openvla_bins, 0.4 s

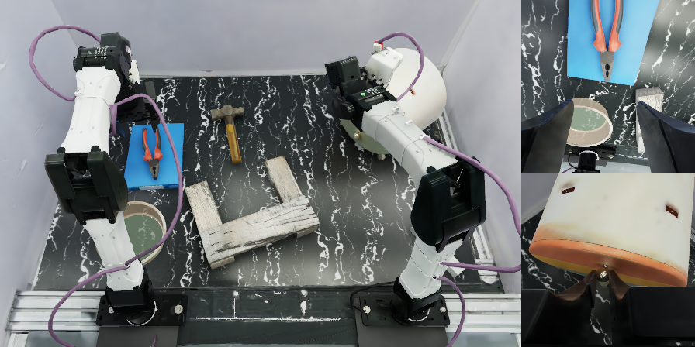R 273 -188 944, 58 -39 71, 77 55 -33, 16. L -303 -114 942, -7 25 97, 97 -20 13, 72. Camera 944, 0 -50 -86

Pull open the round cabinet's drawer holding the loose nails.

112 139 122 127 131 129 0 128 128 128 128 128 128 200
